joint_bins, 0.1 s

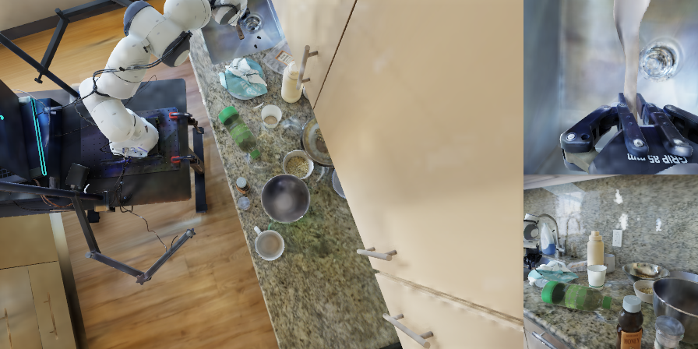R joints 28 48 19 -94 -2 146 116, 482 526 -3, -9 24 -97, 97 26 -2, 21. Camera 505 -485 1372, 1 18 -98, 99 -12 -1

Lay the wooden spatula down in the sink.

129 134 127 131 128 131 127 2
